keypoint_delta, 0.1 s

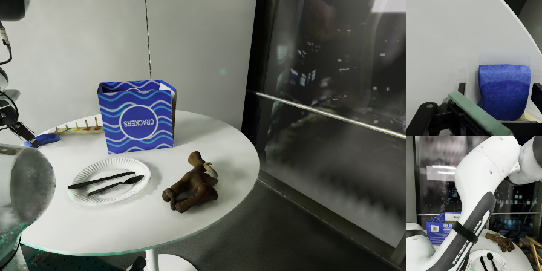R -630 415 754, 25 91 33, -81 1 59, 79. Camera 435, 2 44 90, 100 -4 0

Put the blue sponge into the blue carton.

R494506505502501498495499503
